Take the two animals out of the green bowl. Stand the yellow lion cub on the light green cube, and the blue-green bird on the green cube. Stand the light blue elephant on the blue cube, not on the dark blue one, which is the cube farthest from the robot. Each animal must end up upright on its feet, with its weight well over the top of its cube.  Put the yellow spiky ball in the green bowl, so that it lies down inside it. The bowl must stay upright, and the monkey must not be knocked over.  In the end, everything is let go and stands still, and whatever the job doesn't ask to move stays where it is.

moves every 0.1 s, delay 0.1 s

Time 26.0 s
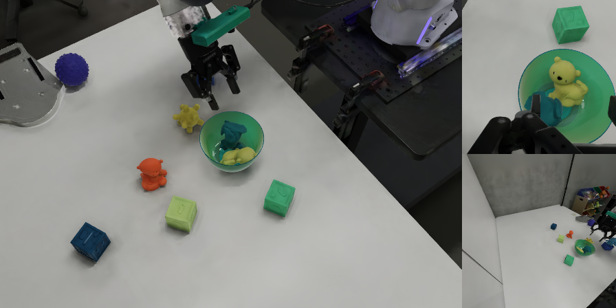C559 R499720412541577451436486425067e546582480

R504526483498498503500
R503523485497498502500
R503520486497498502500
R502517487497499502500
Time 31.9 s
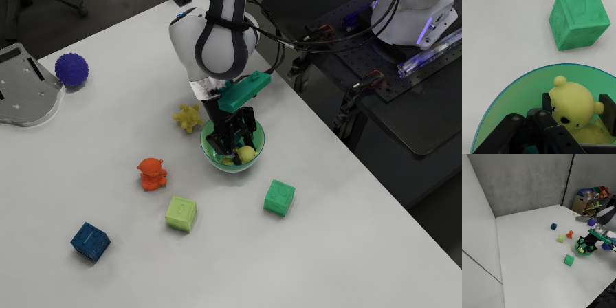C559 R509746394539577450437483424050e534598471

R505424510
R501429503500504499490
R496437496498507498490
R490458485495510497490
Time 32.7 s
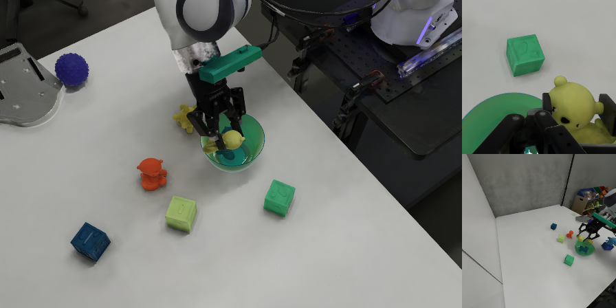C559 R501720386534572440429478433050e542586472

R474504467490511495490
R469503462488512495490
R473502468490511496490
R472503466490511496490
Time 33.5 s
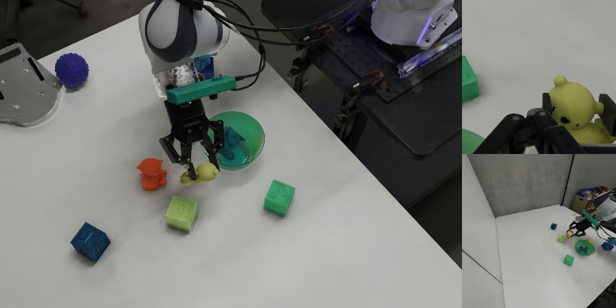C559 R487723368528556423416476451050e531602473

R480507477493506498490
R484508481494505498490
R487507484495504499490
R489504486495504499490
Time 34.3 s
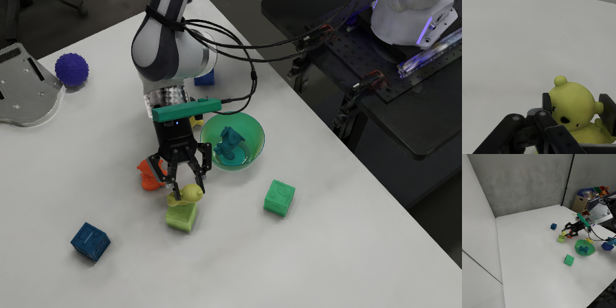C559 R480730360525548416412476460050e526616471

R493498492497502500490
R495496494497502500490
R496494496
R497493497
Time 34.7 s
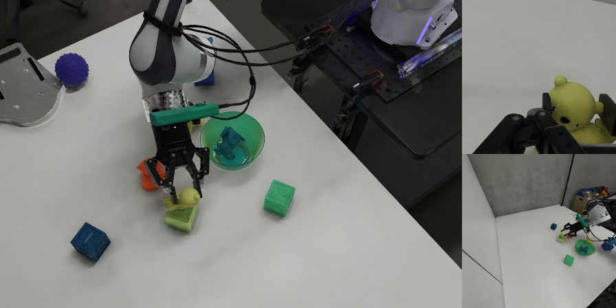C559 R479732359524547415411476462050e526618471

R497492498
R498492498
R498493499
R499495501
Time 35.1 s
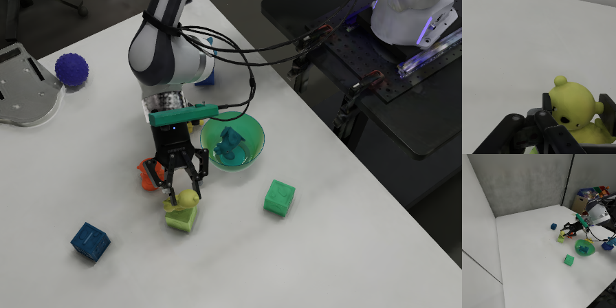C559 R478731357523546414411475462050e526619471

R499497503
R500498503
R501500503
R503501501
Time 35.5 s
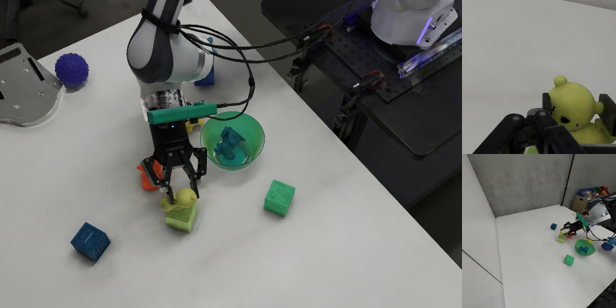C559 R477729358523545414411475463050e526619472

R503501501
R503501500
hold
hold
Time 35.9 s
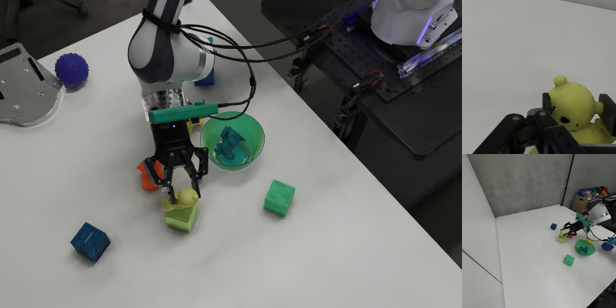C559 R478730358523545414411475463050e526619472

hold
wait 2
R498503501500501500490
R496507501499502500490
R497507500
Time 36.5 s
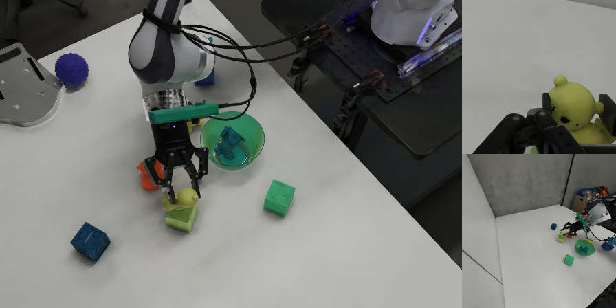C559 R478730358522545414410475464050e526619472

R498509500
R498511499
R498510499
R497510498
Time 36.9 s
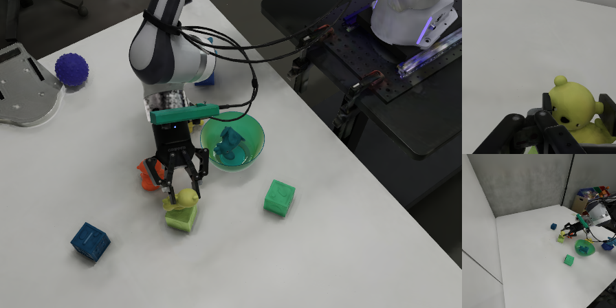C559 R478732358522545413410475465050e525620472

R496510498
R495510498
R495511498
R495509498
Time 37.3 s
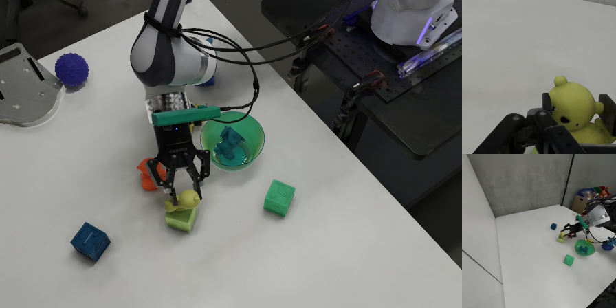C559 R478733359521545413410475465050e525621472

R495508498
R495506498
R494505498
R495505498
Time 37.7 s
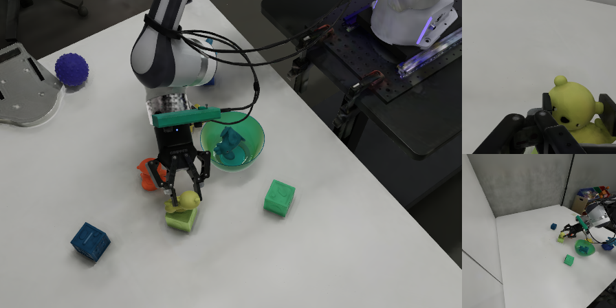C559 R478734358521544413410475465050e525622472

R496505498
R498504498
R500503498
R501502498
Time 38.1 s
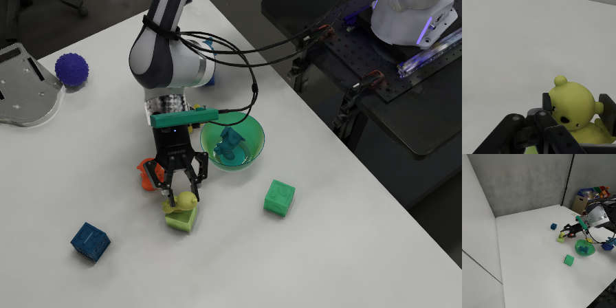C559 R477735358520544413410474466050e525623472

hold
hold
hold
hold
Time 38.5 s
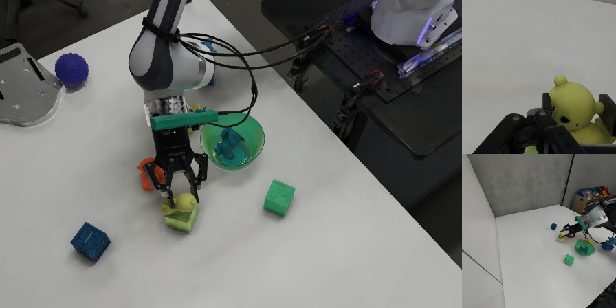C559 R477736358520544413410474466050e525624471

R501499501
hold
hold
hold
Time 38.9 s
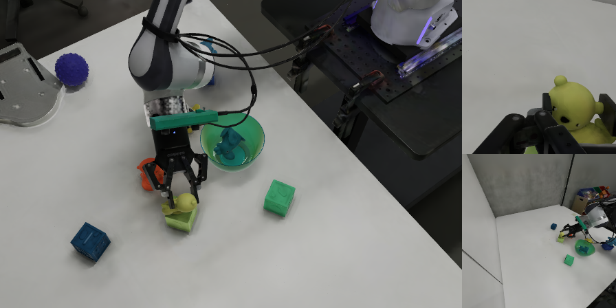C559 R477736358521544413410474465050e525624471

hold
R501500501500500500538
R501500501500500500538
R501500501500500500538
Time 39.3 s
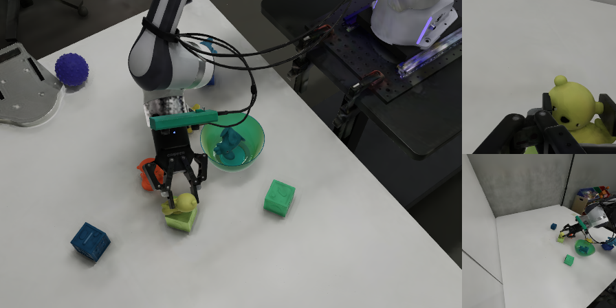C559 R477735358521544413410474465054e525624471

R501500501500500500530
R501499501500500500520
R501499501500500500511
hold
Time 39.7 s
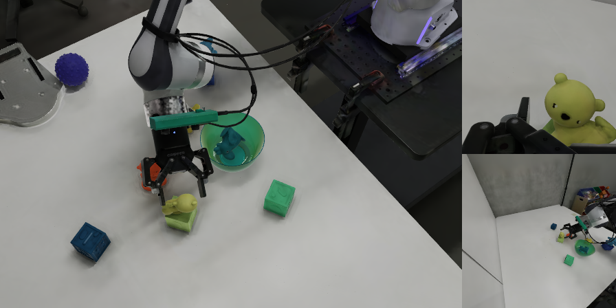C559 R477736358521544413410474465087e525623471

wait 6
R500485501
R500472501
R502460504502498504500
R504452508505496508500
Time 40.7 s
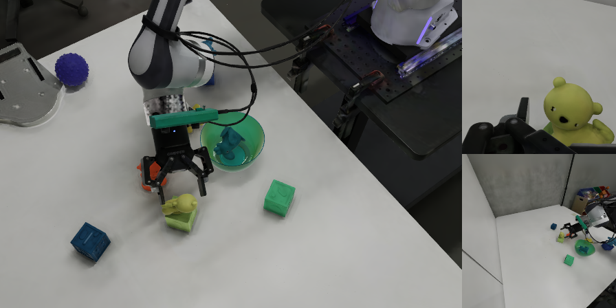C559 R477733358521544413410473465087e525621472

R508464513509493513500
R511479518513491517500
R513494521515489520500
R513504522516488522500
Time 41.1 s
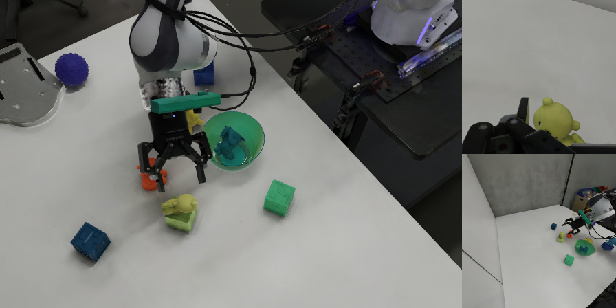C559 R478723360522552417416466457087e528609472

R511508521517487522500
R510507520517486522500
R508505519517484522500
R508503519516484521500
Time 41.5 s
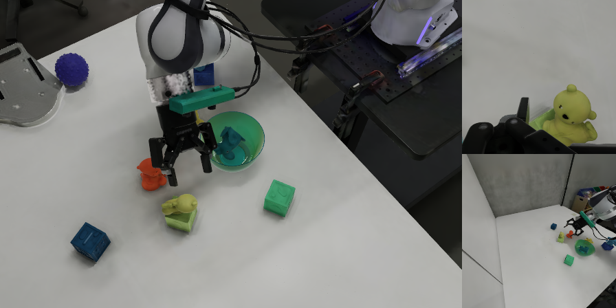C559 R482725366521567429430459441087e532601468

R507502519516483520500
R507502519516482520500
R506502519516482519478
R506502518516481519478
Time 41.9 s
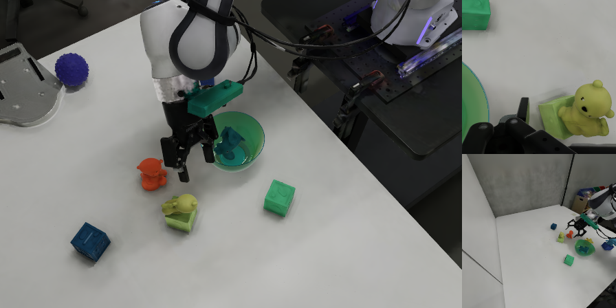C559 R485727372520580444449459424086e537594462

R506501517516481518481
R506501516516480517491
R506500515516480515500
R506500514515481514500
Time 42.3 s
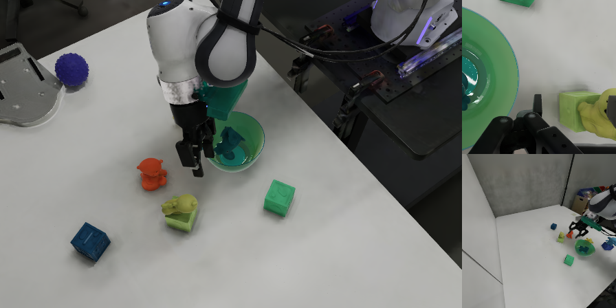C559 R488729378517591461472467410065e543589455

R507500513515481513500
R508500513516480511500
R509499513516480510500
R510499513516479509500
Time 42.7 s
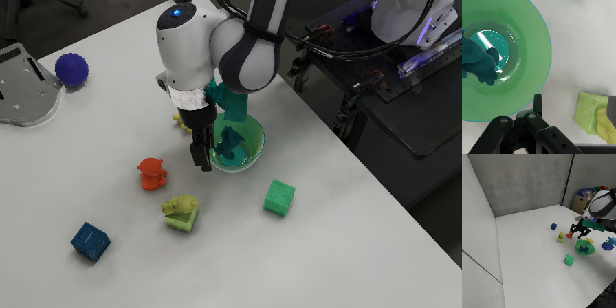C559 R490730384513597479496480402065e548586449

R510498513516479507500
R510499513517479506500
R510499512517479505500
R509499511517479505500
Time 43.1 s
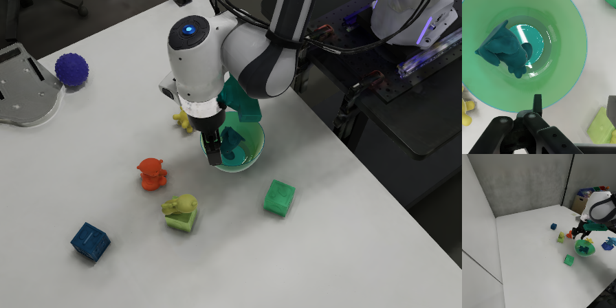C559 R493731389509600498518497402065e552584443

R509500510517479504500
R508500510517479503500
R507500509517479502500
R505500508517478501500
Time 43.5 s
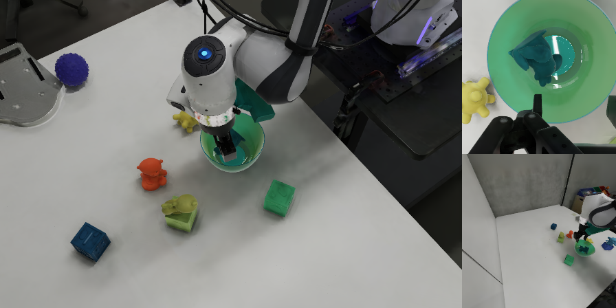C559 R496732396506598518539514409065e556584438

R504501507518478500500
R503502506517477498500
R500504499512482498500
R498508497509486499500
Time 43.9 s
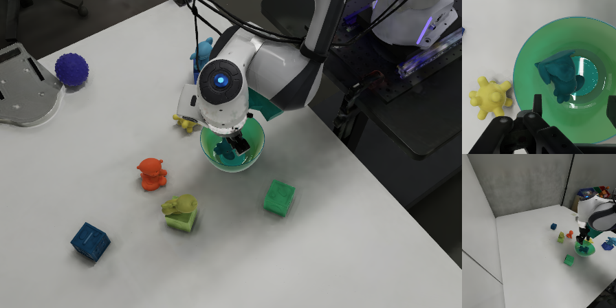C559 R500731401503593536555528421065e558584435

R496511496506489499500
R495512496505491499500
R495512496505491499500
R495512495505491499500
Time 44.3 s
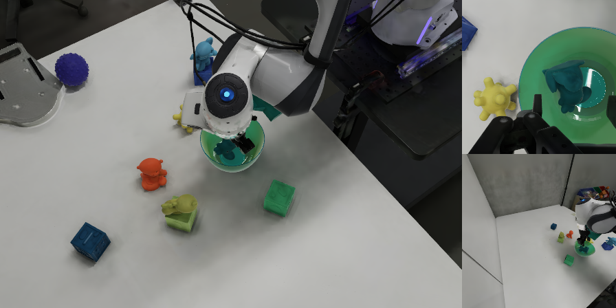C559 R501733404502591542561532428065e558585433

R496512494504491499500
R497511492504492500500
R496509490503493500500
R496506489502494500500
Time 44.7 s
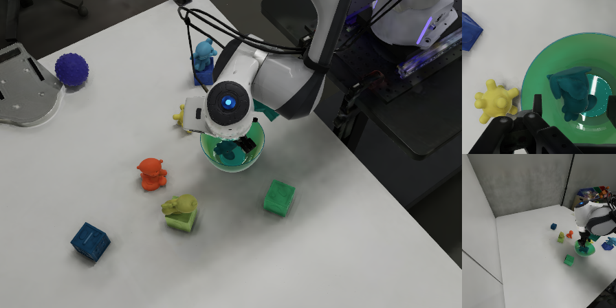C559 R501735406501589545565534432065e558587432

R495505488501495500500
R495504488500496501500
R495504488500496501500
R496504489500496500500
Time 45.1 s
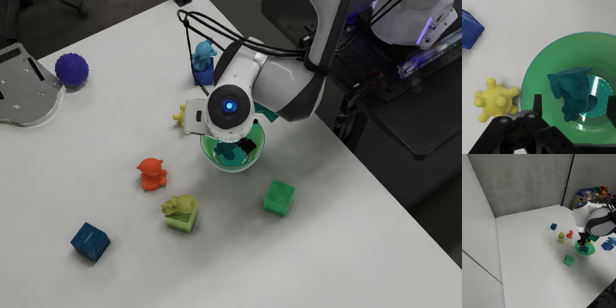C559 R500735406501589546566534433065e558588431

R498504492
R498503496
hold
hold
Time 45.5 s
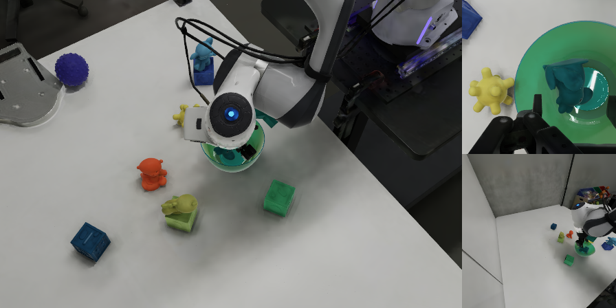C559 R500737403499589546568534435065e558589429

R500498501
R501498501
R502498501
R502499501
R502499501
R502499501
R502499501
R502499501
R502506504500495500500
R503514508500490499500
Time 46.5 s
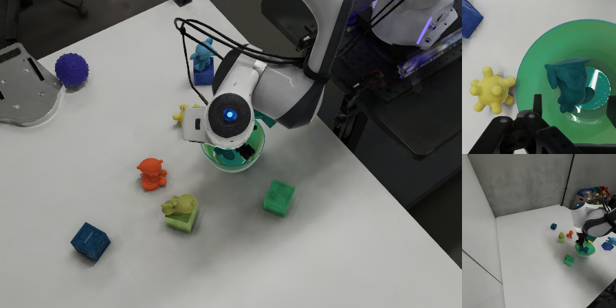C559 R499737403499588547568535436065e557590429

R503524512500486499500
R503532512499484498500
R501530510499487499500
R499529509499492499500
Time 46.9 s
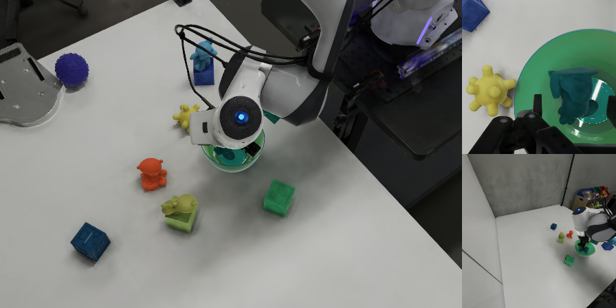C559 R500741407495587548576535446065e557591429

R497526506498496500500
R496523504498497500500
R496521503497498501500
R496518502497498501500
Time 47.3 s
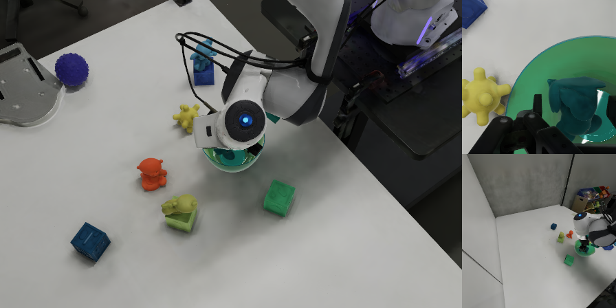C559 R501747410494587549579534449065e555594427

R496516501497499501500
R496515501
R497515501
R496515501
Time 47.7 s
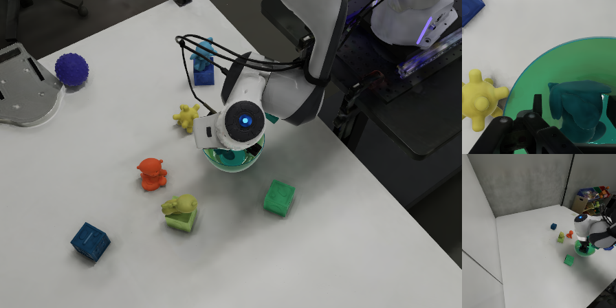C559 R501750412493587548580534450065e554596427

R496513500
R497511498
R497509497
R497508496
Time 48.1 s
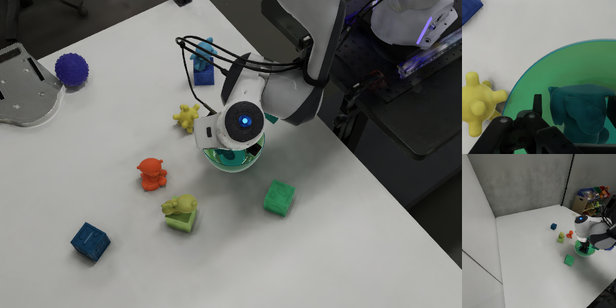C559 R501752413493587548580534450065e554597427

R496507496
R496507496
R497506498
R498505499
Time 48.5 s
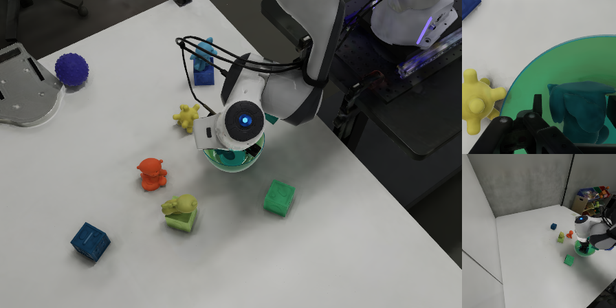C559 R500753412493588547580533450065e553597426

R499503499
hold
hold
hold
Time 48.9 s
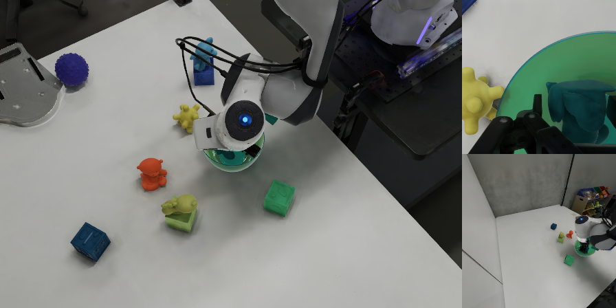C559 R500754412492588546580533450065e553598426

R499500499500500500460
R499500499501500500460
R500500500501500500460
R500500500501500500460
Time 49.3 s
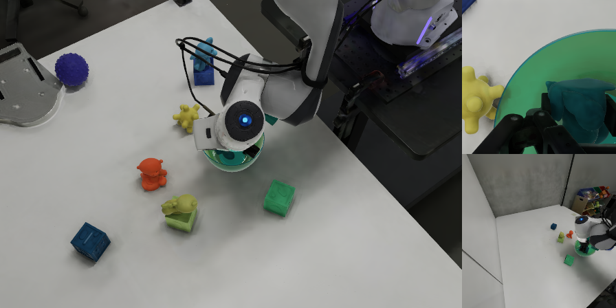C559 R499754412492588546580533450048e553598426

R502500500501500500460
R500500500500500500460
R500500500500500500460
R500500500500500500460
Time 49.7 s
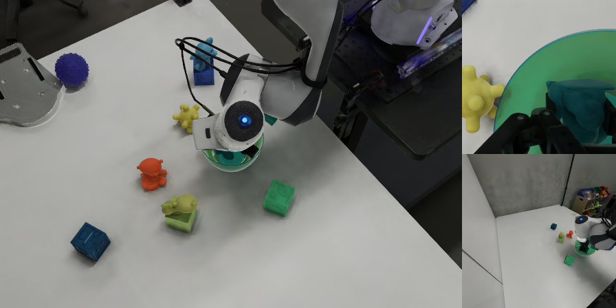C559 R499754412492588546580533450044e553598426

hold
R500489499
R501477499
R501461498
R503446499
R508435500
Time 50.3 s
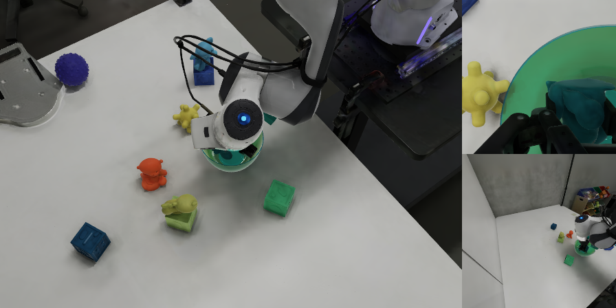C559 R498751411491589546579534449044e554596427

R515431501
R533430502499498494490
R548432502498498491490
R559445502498498489490
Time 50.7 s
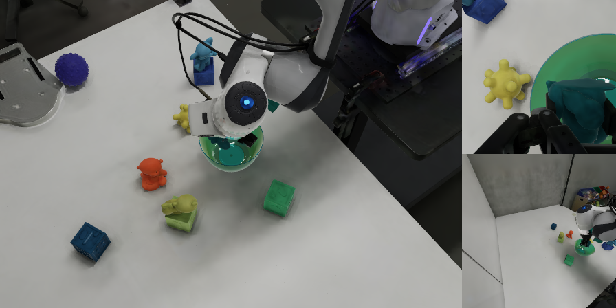C559 R498735409490588546579535449043e559586432

R563457502497497488490
R562468503497497488490
R562479504497497488490
R561486504497497489490
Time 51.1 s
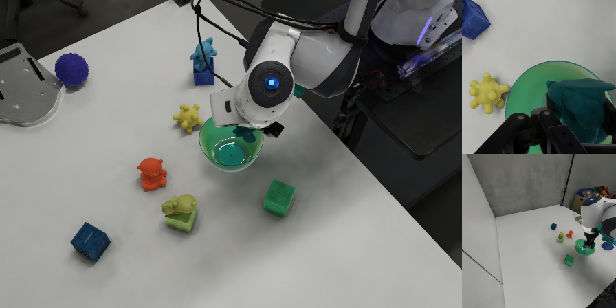C559 R513725406495590543582528450043e567576437

R560490503497497489490
R556501501496498490490
R551511500496498490490
R546518499495498491490
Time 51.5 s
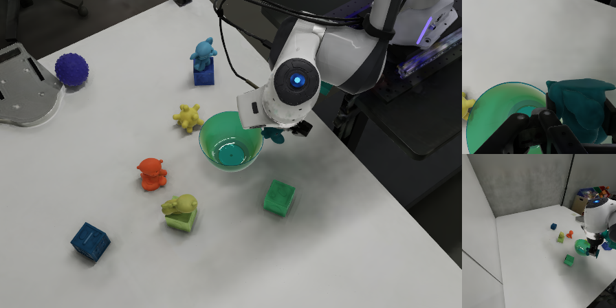C559 R528725405502591542584521451043e570573439

R540527498495498492490
R535534497496498493490
R531536497496498493490
R524529497497499494490
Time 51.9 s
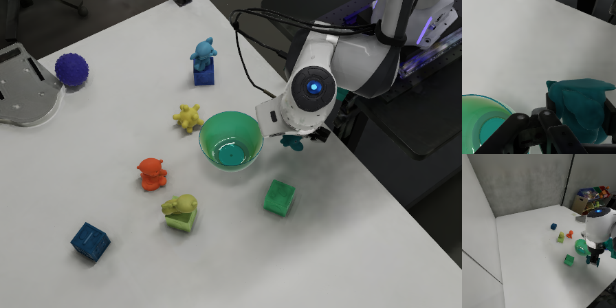C559 R538733405505592539587515452043e570575436

R517526497497500496490
R511522496498501497490
R507519496498501498490
R505517495
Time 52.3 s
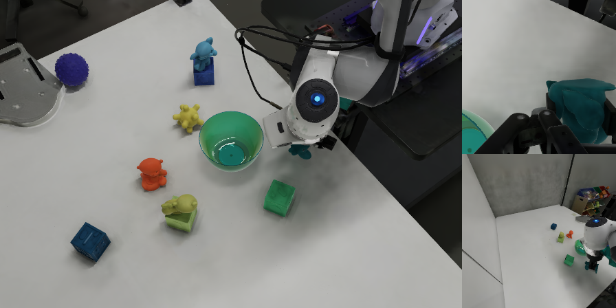C559 R543742405508592538588512453043e566580432

R503514495
R502512496
R501510497
R500509497
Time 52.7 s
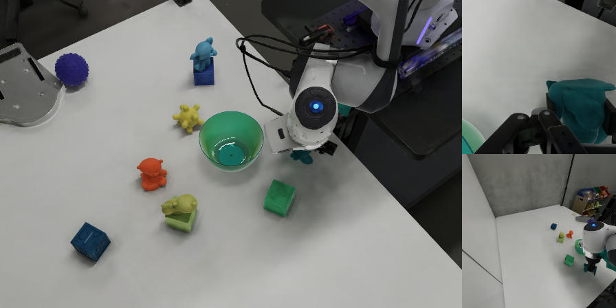C559 R544747404509592538588510453043e564583430

R500509497
R499508497
R499505497
R499503498
